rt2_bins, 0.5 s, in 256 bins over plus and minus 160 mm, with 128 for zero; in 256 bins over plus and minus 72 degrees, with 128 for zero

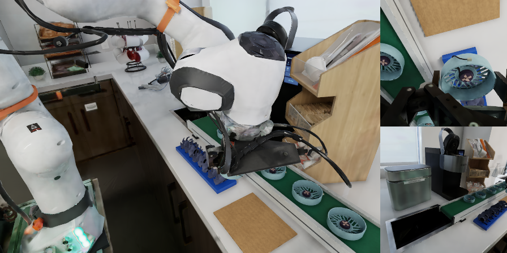R 391 -213 109, 13 34 -93, -93 36 1, 67. Camera 95 -566 488, 41 77 -48, 85 -52 -10

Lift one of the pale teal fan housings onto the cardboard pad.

0 116 83 77 125 126 149 176
